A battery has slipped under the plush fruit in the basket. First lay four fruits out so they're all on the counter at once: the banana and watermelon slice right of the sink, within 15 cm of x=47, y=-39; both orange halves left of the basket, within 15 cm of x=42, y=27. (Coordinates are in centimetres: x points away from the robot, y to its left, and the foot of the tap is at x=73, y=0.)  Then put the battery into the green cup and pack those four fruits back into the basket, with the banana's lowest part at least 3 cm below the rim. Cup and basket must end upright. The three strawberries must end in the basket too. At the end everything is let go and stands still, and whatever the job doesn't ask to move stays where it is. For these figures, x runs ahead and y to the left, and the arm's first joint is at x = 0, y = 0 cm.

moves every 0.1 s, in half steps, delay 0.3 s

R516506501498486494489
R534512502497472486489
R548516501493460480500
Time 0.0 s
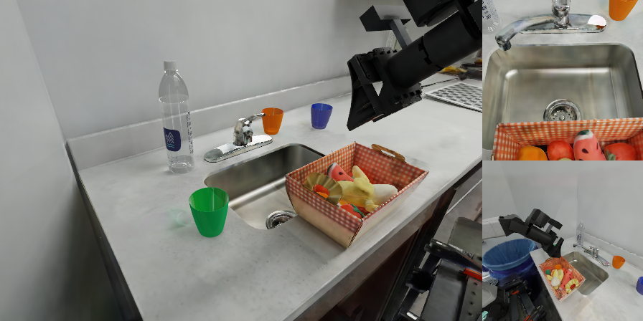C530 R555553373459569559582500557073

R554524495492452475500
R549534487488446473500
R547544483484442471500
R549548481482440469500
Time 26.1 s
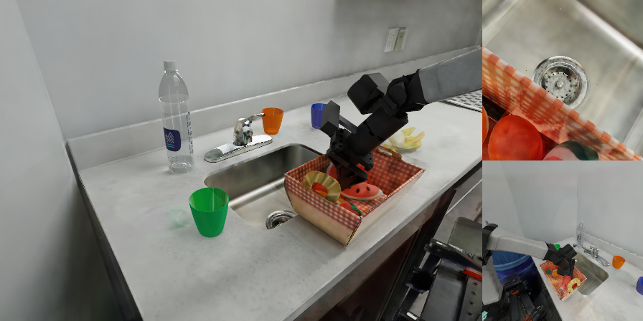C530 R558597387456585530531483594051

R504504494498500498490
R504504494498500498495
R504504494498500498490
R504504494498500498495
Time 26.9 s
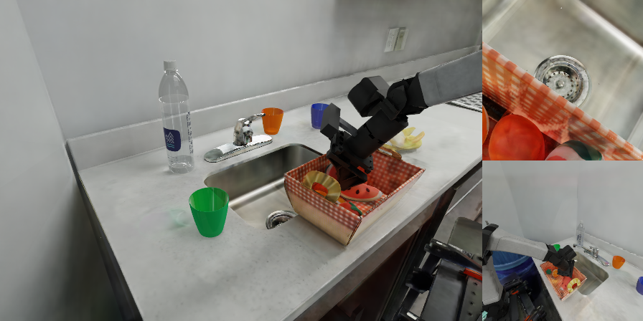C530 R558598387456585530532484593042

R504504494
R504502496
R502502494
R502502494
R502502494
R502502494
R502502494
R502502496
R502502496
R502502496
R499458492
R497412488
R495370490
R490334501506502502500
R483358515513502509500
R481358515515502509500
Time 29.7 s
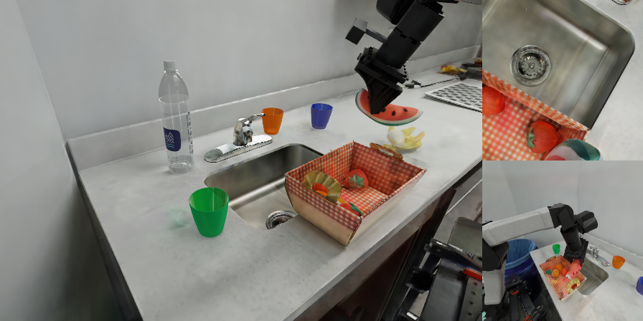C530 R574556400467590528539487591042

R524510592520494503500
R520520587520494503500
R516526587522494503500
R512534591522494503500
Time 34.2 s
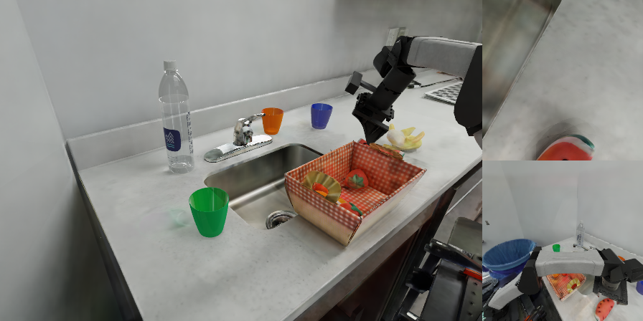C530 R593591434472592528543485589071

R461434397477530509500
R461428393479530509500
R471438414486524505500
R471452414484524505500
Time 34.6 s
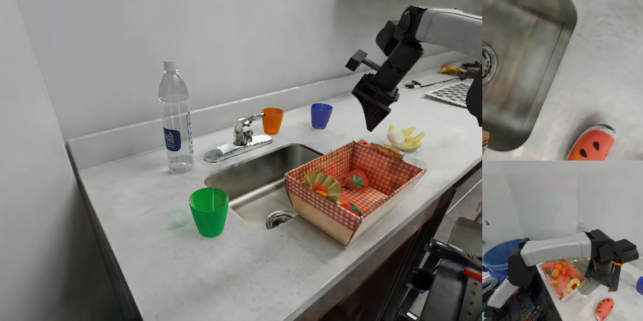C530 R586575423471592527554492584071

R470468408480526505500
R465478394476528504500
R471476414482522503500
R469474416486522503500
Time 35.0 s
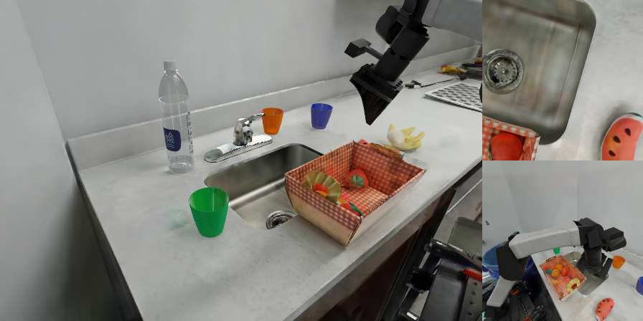C530 R581568412470592525562500578071

R469478416486524503500
R464484403482528503500
R469482428490522503500
R468482432492524503500
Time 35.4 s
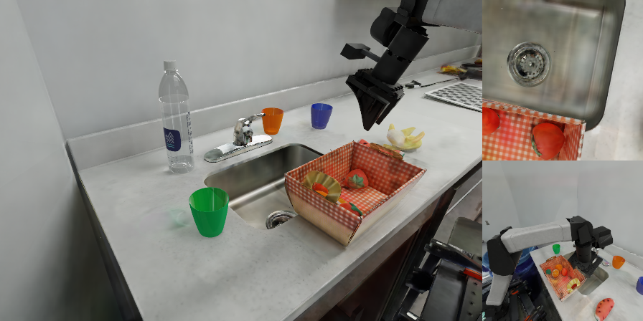C530 R576568400470594517569509572071

R467484428492526503500
R465488420490526503500
R468486432492522503500
R474484442494520504500
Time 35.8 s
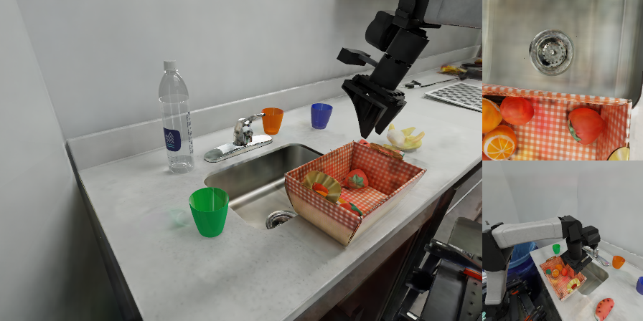C530 R571568389470595511575516564071

R479486451496520504500
R481488451496518502500
R481488453496516502500
R483486459498514502500
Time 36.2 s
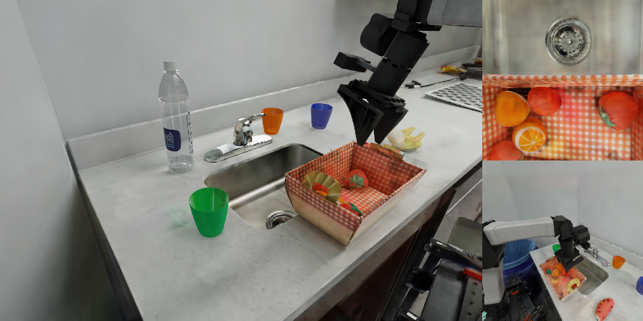C530 R566568380470595507580521557071

R488486465500512502500
R492488469500512502500
R494488470500510502500
R492488469500510500500
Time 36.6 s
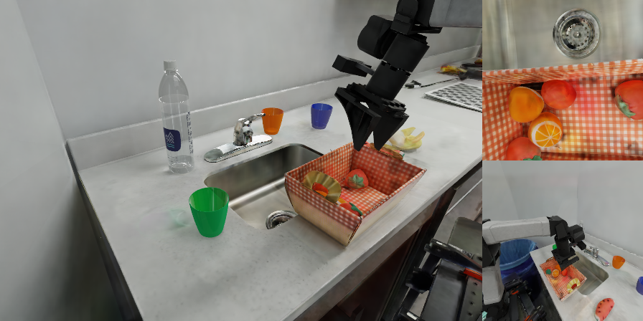C530 R563568374470595506583523551071

R492488469500508500500
R494488474500506500500
R499488478
R503488482
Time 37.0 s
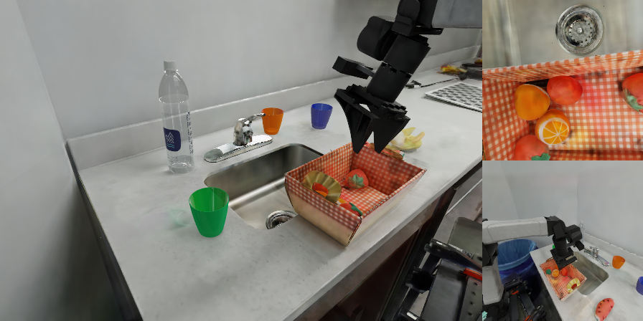C530 R561568372470595505584524548071

R503488484
R503488484
R503488484
R505490486
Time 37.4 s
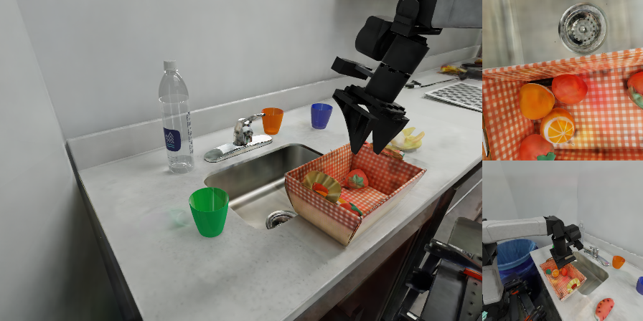C530 R560568371470595505585524547071

R505494490
R504500494
R502504498
R502504498
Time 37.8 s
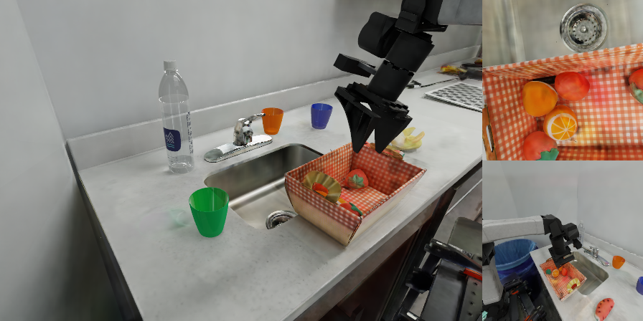C530 R560567369469595507585524547071

hold
hold
R492532497496500502500
R482560495494502506500
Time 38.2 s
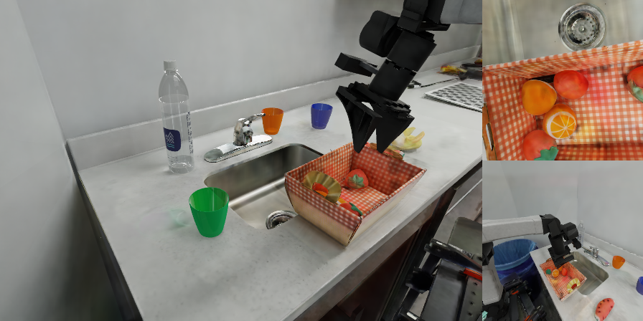C530 R561567369470595507585524546071

R474580494493502508500
R464578502497502512500
R455572511503502514500
R453566517505502516500
R455566515505502514500
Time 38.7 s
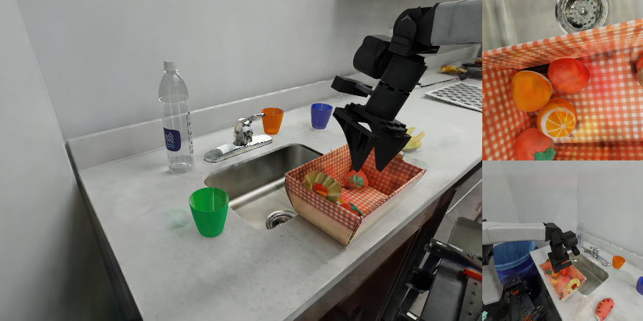C530 R561577365472596501586525544071

R459562515505502512500
R463560514503500510500
R465554514503500508500
R473538514502500506500
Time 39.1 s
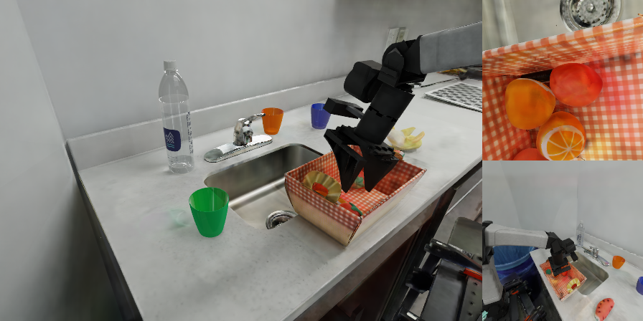C530 R557586364469595500586528543071

R475532512502500506500
R479528511
R482532507
R484532503
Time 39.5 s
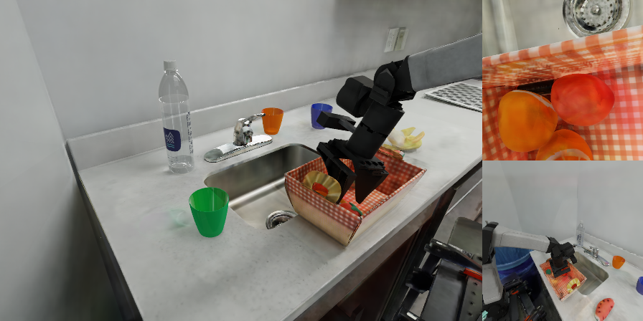C530 R554594364468595501585529544071

R486532503
R486530503
R486530503
R488524503
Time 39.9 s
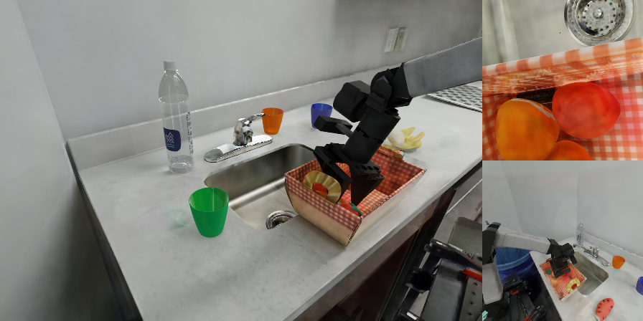C530 R552597364467594503585529544071

R490520505498500502495
R492514505498500502495
R492514505498500502490
R494514504498500502490
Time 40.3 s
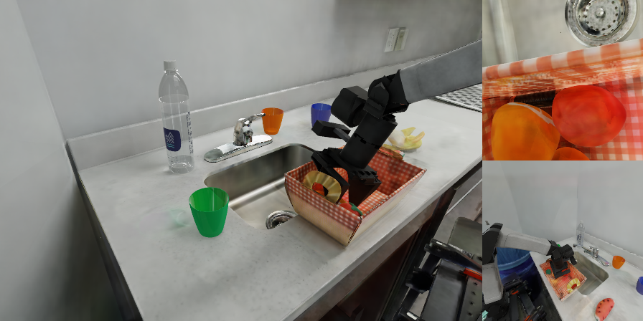C530 R551599364466594503585529544069

R494514504498500502490
R494510502498500502490
R494506500498500502490
R496502500500500502490
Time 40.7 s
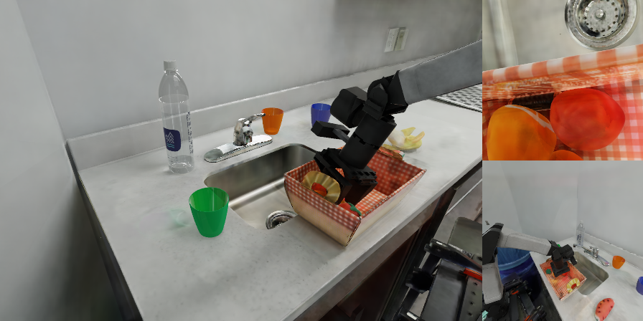C530 R551600364466594503585529544050

R496500500500500502490
R496500500500500502490
R498500500500500502490
R498500500500500502495
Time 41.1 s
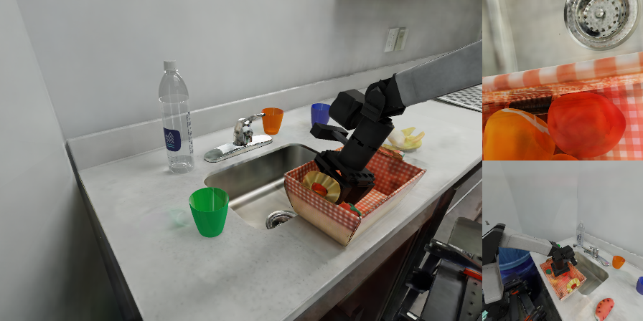C530 R551601364466594502585529543040

R498500500500500500495
R500500500500500500495
R500500500500500500505
hold
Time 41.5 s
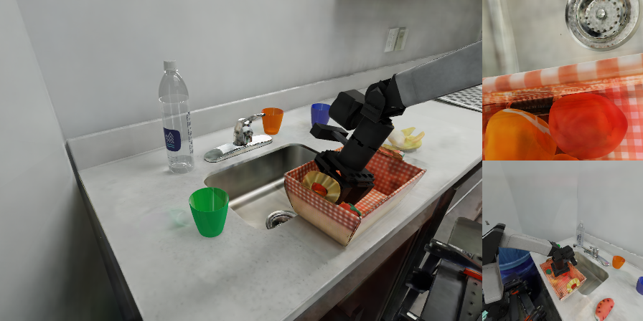C530 R551601364466594502585530543039

hold
R512458505
R525418512
R527376512
R526348508
R522338493502496498500
R522338477498496494500
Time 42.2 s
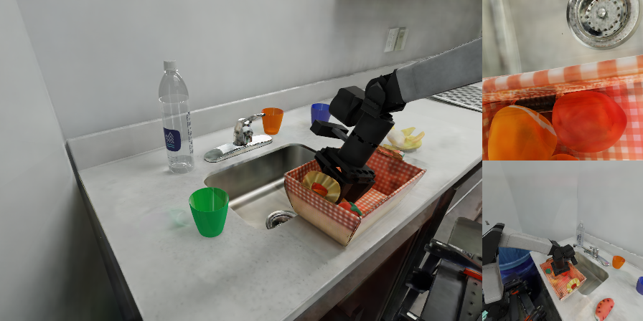C530 R551597365466594501585531543040

R507348456497496492500
R494362441495496490500
R475404424491496487500
R465440420489500487500
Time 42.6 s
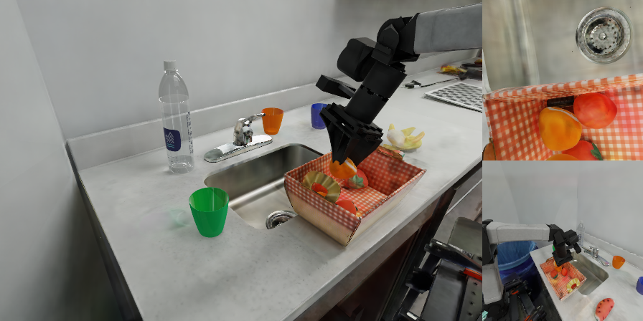C530 R550578370463593505585531543040

R465472426487504485500
R462494435489508483500
R455502447495508488500
R453506453501508490500
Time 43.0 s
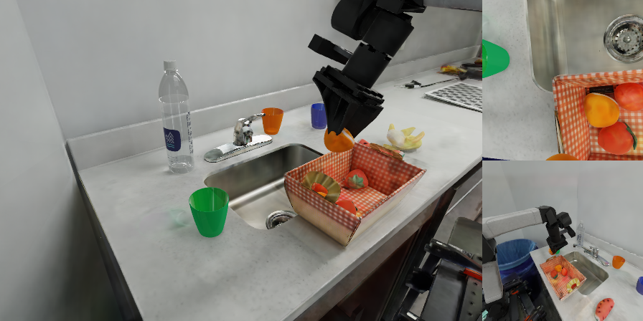C530 R541558361462592503582532548040

R452520461503508492500
R450534469505508492500
R452548475505510492500
R457562483504510494500
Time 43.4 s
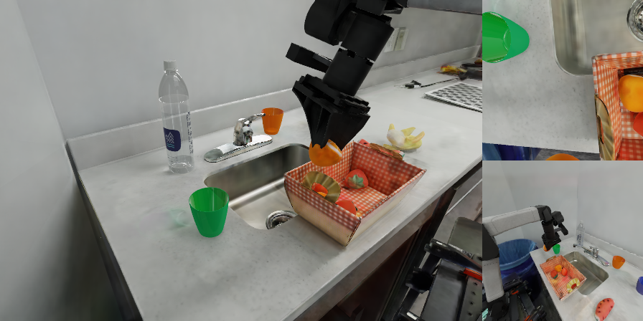C530 R532559349466594499582530548040

R461570489506508496500
R466572496506508498500
R464574500508506499500
R462576502510506501500
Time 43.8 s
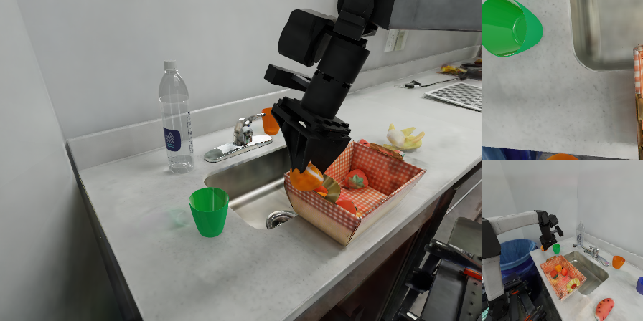C530 R524567342469595497583528547040

R464576502510504501500
R466578504510504501500
R468572506510504503500
R471562508510504503500
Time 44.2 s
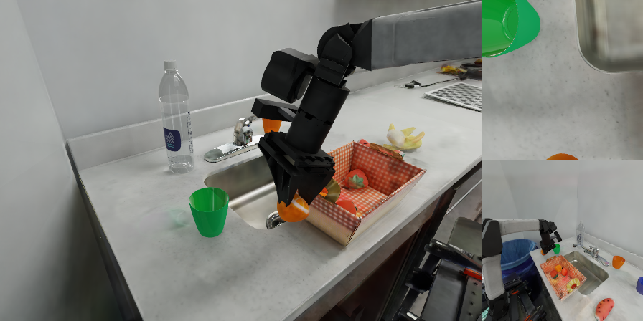C530 R520578339471596497584527547040

R475550510510504503500
R481530513508504503500
R485524513508504503500
R491524511508504501500
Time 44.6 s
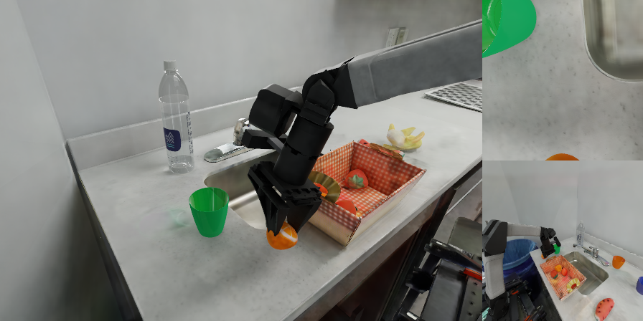C530 R516591336472596497584526547040

R493526510506504498500
R497526508506502496500
R497524508506502496500
R499520508506502496500
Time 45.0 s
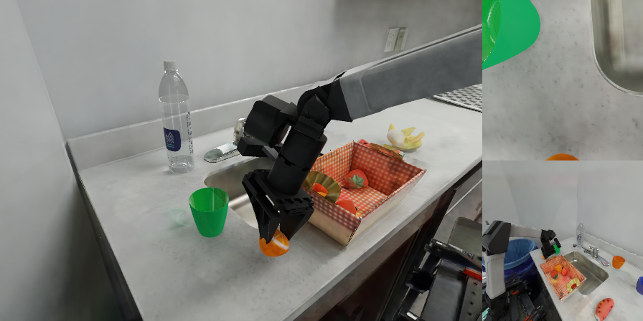C530 R513596336469595499584528547040

R499520508504504496500
R501520508504504496500
R503516508504502496525
R505510508504502496525
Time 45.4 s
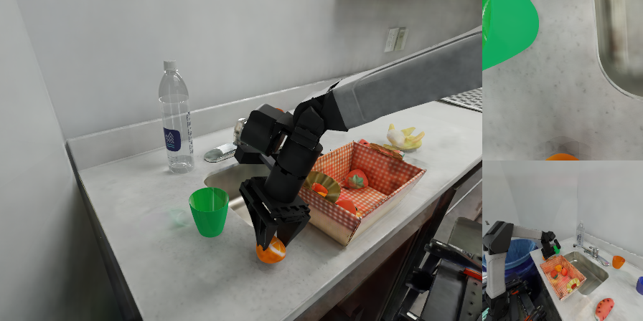C530 R512600336469595499584527547040

R505504508506502496516
R505504508504502496500
R507504508504502496500
R509504509504502496500
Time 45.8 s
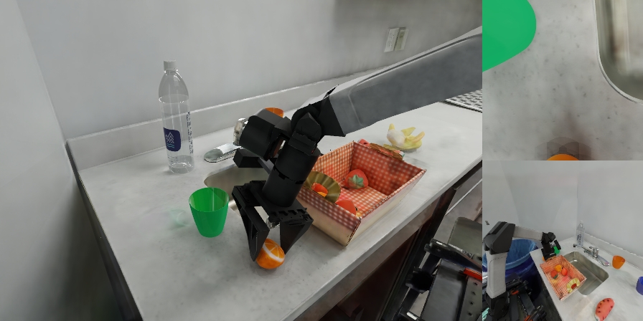C530 R511602336469595499584528546066

R508504507
R508502505
R504500504
hold
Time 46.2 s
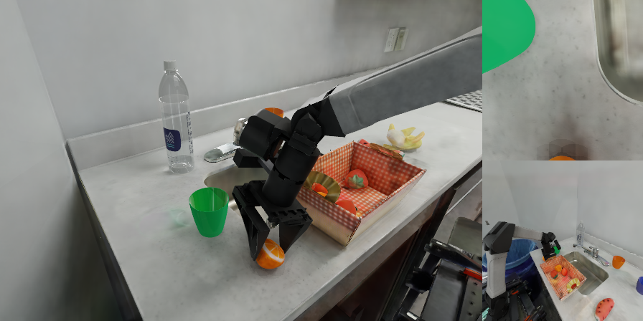C530 R512602336470595500585527546064

hold
hold
R514456507
R523416512
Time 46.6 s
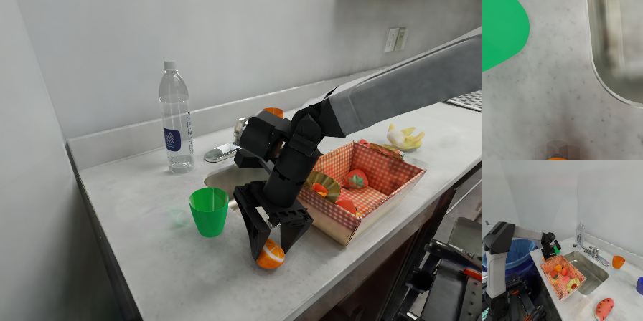C530 R512602337471596502585525546064

R531386516506488506506
R532362526513474515506
R534358526519462521500
R539368523519454521500
R543380519519448519500
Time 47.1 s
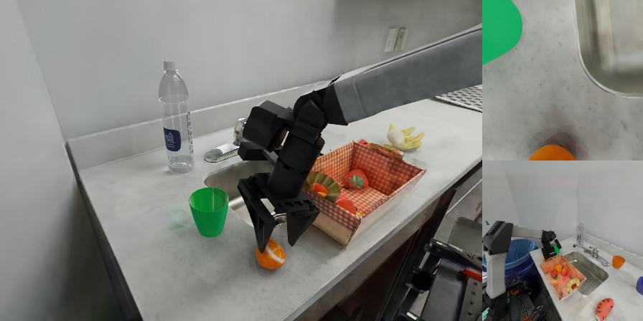C530 R515596338473596501585524547068

R545386519519446517500
R549390521521444517500
R553392521521444519500
R559402522523444520500
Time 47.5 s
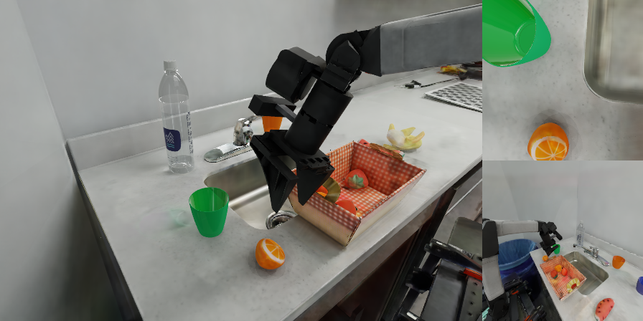C530 R519580343464593505575526561070

R561412524523444520500
R564430526523442520500
R564442528523440522500
R566458528523440522500
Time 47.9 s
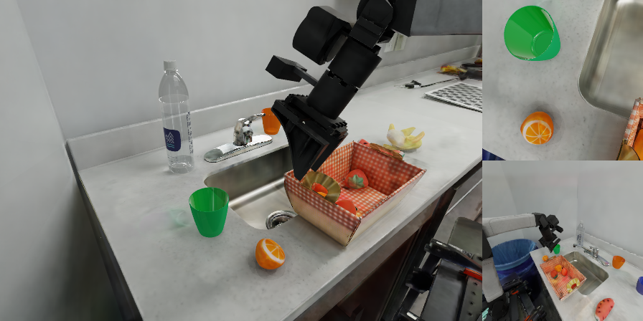C530 R526567349455589504557525578070

R564466530525440524500
R564476530525438524500
R564488530525438524500
R562502526523440522500
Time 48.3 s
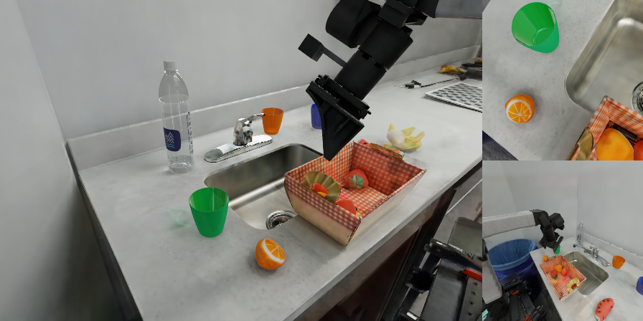C530 R538561358447585500533520592070

R555510522521444521500
R541512515517450519500
R527514510513458517500
R520516507509464515500
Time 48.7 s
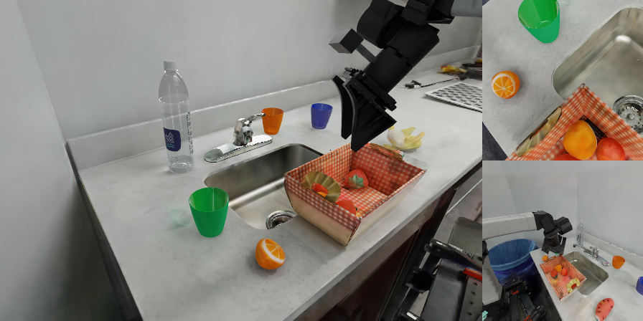C530 R549561366440580496510512599070

R514518505507472510500
R512514503505476510500
R510510503505480508500
R508506503503484508500
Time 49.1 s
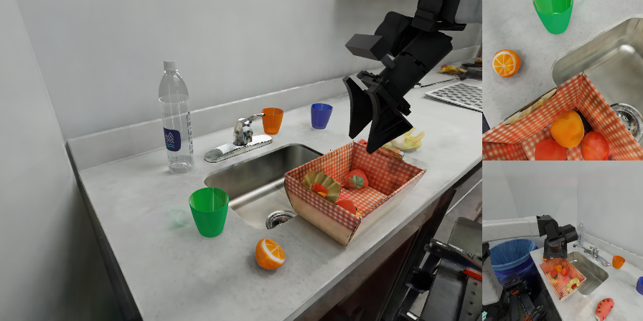C530 R556563369436577491492505600070

R508508503501486508500
R508508503501486508500
R508508503501488508500
R504504498500490506500
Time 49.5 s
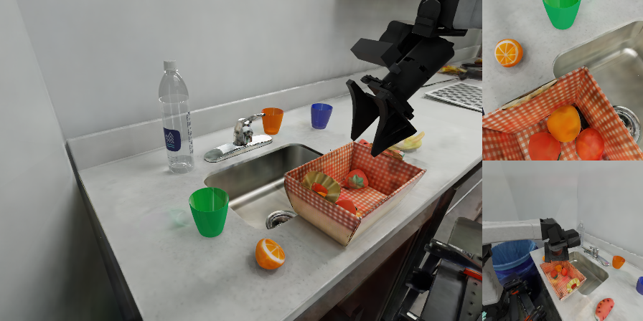C530 R558565370436576489485502599070

R498500496500492506500
R494498494498494506500
R494498494498496506500
R494496494498498506500
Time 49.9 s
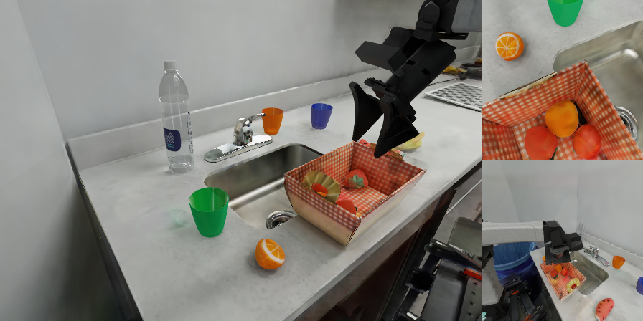C530 R560566372435575488481500598070

R496498496
R496498496
hold
hold
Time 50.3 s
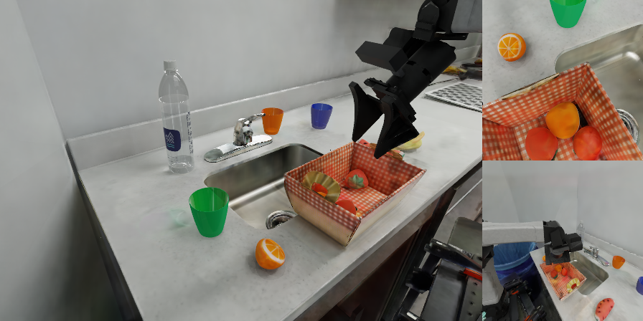C530 R559566371434574487479499598070

hold
hold
hold
hold
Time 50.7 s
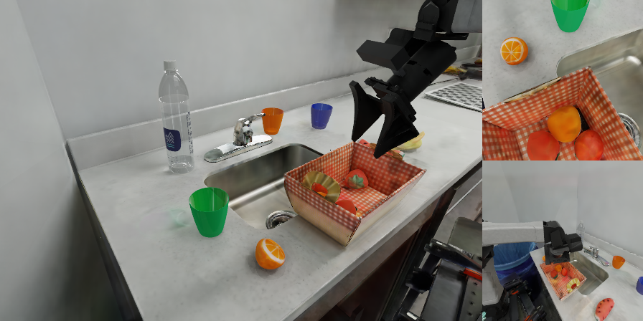C530 R559566371433573486479500598070

hold
R478520499
R456540497
R444550498
R430548503506502504500
R427548513510506505500
R431544520512508507500
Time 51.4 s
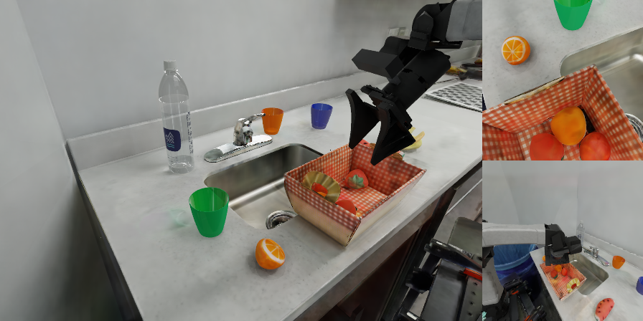C530 R557571369434573483478503598070

R436550522512508507500
R440558524512506505500
R452554525510506505500
R464556524510506503500
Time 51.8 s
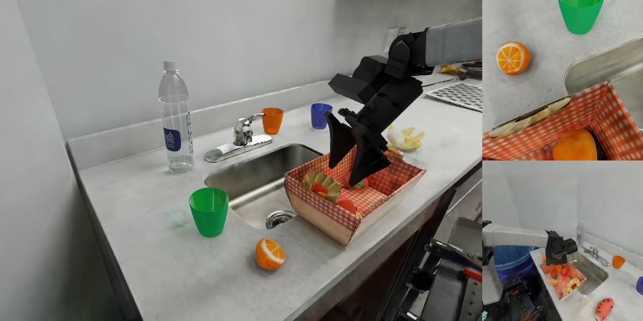C530 R547580366433572481477504597070

R474548524512506503500
R480544523512506503500
R480538523510504501500
R483526521510502501500
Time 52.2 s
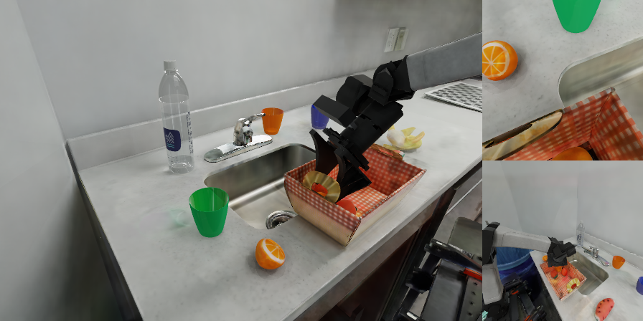C530 R542590366432571482478504598070

R485520519510502501500
R489516515510502501500
R489518511508502499500
R489520511506502498500
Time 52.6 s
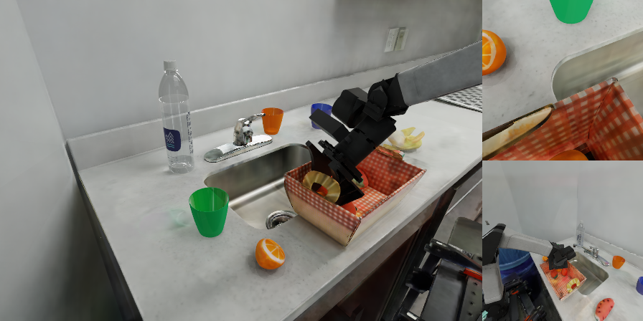C530 R540596367431571484479503598070

R491522509506502498500
R493524510504504496500
R495524510504504496500
R497522510504504494495
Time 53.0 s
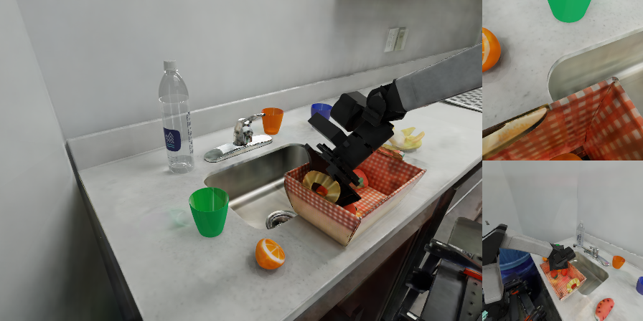C530 R539598368430570485479500598070

R499522510507502492495
R499520510507502492490
R501516508505502492490
R501514508505502492495
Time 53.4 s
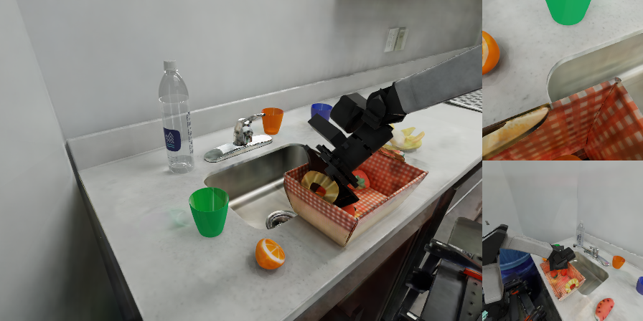C530 R539599367429569485480501598067

R504512506502502494490
R506510504502504494490
R506508500500502496490
R506508500498502496490
